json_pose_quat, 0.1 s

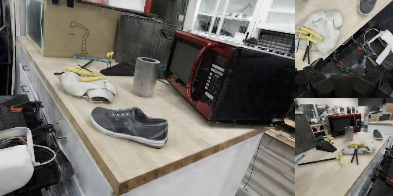R 354 25 309, 1 -2 -100, -65 -76 0, 85. Camera 164 -653 317, 61 71 -37, 79 -59 18
{"arm": {"position": [0.354, 0.025, 0.309], "rotation": [0.006, 0.938, -0.347, 0.009], "gripper": 0.085}}

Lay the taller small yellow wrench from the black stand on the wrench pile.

{"arm": {"position": [0.433, 0.094, 0.284], "rotation": [0.022, 0.941, -0.333, 0.065]}}
